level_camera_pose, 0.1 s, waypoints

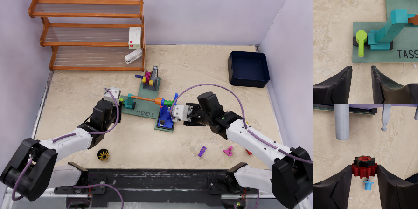R 174 867 435, -39 76 52, 10 -53 84, 38. L -168 894 467, 18 51 84, 98 -1 -21, 31. Camera 966, 1 88 48, 100 -1 0
R543717359461576552510447584038 L458723367518551584598499479031

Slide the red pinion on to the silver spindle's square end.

R539714364461568562516439578000 L458723367518550585598499479032
